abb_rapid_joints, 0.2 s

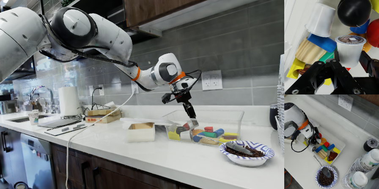R joints -6 46 -11 -75 -7 134 51, 768 -237 76, 17 -26 -95, 86 50 2, 42. Camera 0 -520 279, 80 60 -6, 59 -80 -10
MoveAbsJ [-6.3,45.6,-11.2,-75.3,-7.1,133.9,51.0], vmax, fine, tool0;
g_MoveTo 41.9;

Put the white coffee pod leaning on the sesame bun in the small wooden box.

MoveAbsJ [-3.1,38.8,-13.3,-78.0,-7.0,127.7,60.5], vmax, fine, tool0;
g_MoveTo 2.1;
